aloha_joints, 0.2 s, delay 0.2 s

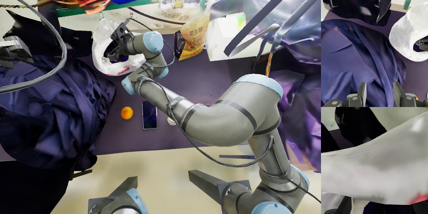R joints -52 -146 -62 -8 106 -11, 795 245 145, 45 70 -55, 84 -54 0, 88. L joints -63 -77 -95 -75 86 11, 508 395 434, 41 11 -91, 26 -97 0, 43. Camera 255 68 745, 31 -7 -95, -10 -99 4
[-1.094, -1.349, -1.652, -1.304, 1.499, 0.197, 0.49, -0.899, -2.554, -1.083, -0.144, 1.853, -0.199, 1.00]

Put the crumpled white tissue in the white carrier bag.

[-1.094, -1.349, -1.652, -1.304, 1.499, 0.197, 0.48, -0.905, -2.525, -1.118, -0.140, 1.857, -0.202, 1.00]
